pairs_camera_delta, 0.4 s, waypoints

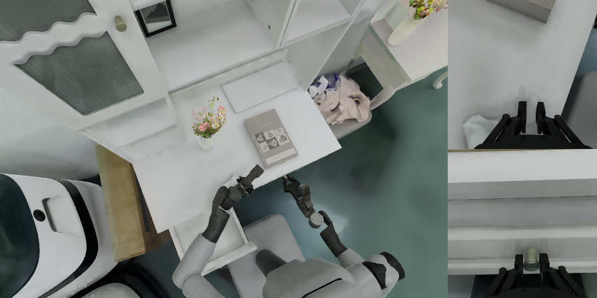R 334 156 1304, -40 -73 55, 91 -40 13, 19. L 120 157 1176, 37 -13 92, 69 70 -18, 11. Camera 1200, 1 -27 -96

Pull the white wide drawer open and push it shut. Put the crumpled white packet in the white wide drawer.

R: position x=+15 y=+32 z=-9 rotation rx=+0.0 ry=+0.0 rz=+0.1 grip=-19 | L: position x=+1 y=-11 z=-42 rotation rx=-0.2 ry=-0.1 rz=+0.0 grip=-11
